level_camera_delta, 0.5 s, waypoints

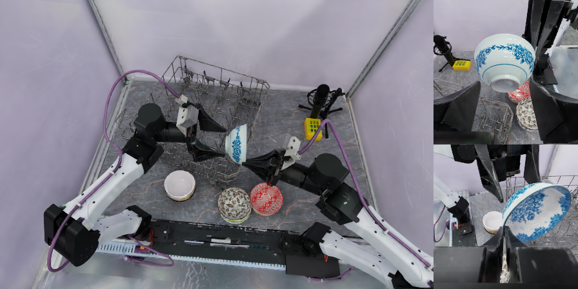R 88 595 297, -91 1 41, 41 0 91, 4. L 21 586 360, 100 -4 -7, -7 2 -100, 76. Camera 940, 1 86 51, 100 -1 0

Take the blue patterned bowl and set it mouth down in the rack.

R500501500500500500496 L503511500497501501499
